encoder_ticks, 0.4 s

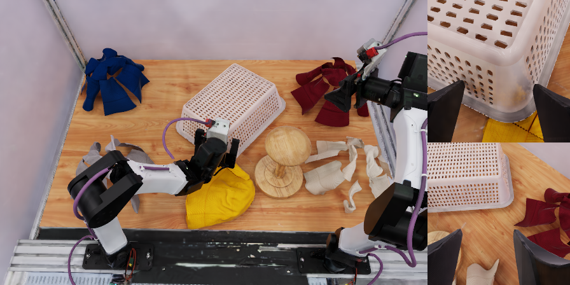R joints -18 84 82 -36 -57 -33, 390 -293 289, 66 66 -34, 70 -71 -1, 60. L joints -51 99 44 27 -30 -15, 332 18 72, 87 -27 -41, -30 -95 1, 80. Camera -170 13 951, 51 3 -86, 2 -100 -2
1848,3009,2981,1634,1404,1668,60,1466,3170,2545,2354,1704,1877,80

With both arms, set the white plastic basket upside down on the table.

1848,3009,2981,1634,1404,1668,60,1595,3167,2519,2419,1880,1979,79
